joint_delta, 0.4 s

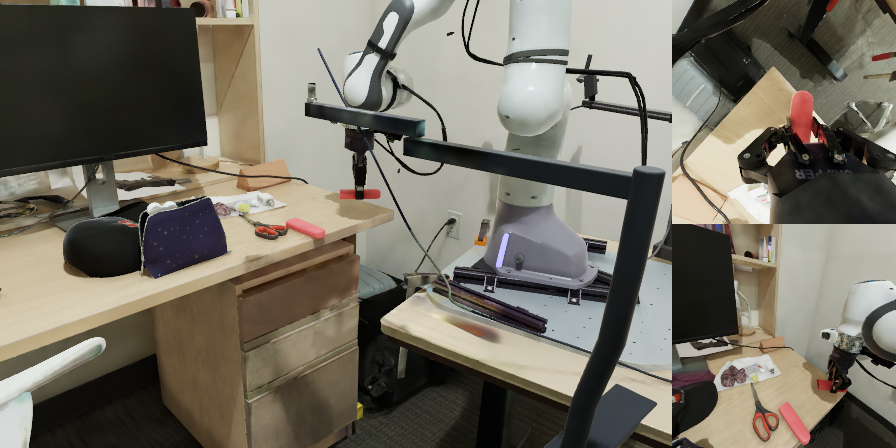R joints 7 4 -11 -150 3 154 -42, 432 -32 65, 0 0 -100, -61 79 0, 40. Camera -342 1090 481, 57 -75 -35, -80 -60 0

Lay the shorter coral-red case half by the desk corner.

R485526501542512486282460
